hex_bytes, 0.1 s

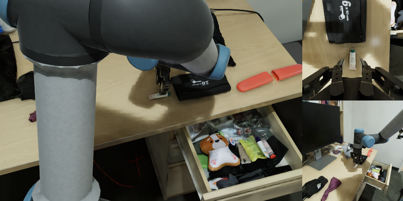R 31 798 709, 0 100 0, 19 0 -98, 36. Camera 851, 0 78 63, 100 0 0

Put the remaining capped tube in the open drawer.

8027FD823800800800922
